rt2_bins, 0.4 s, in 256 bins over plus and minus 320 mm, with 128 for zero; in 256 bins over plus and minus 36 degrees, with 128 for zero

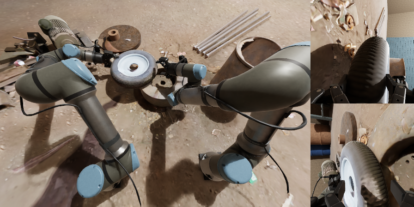R 629 -35 172, 61 63 -48, -33 -35 -88, 87. L 761 269 131, 8 -93 -35, 3 -35 94, 75. Camera 63 28 772, 44 -2 -90, -7 -100 -1

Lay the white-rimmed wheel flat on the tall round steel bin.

0 133 138 120 128 128 128 1 128 128 128 128 128 128 70
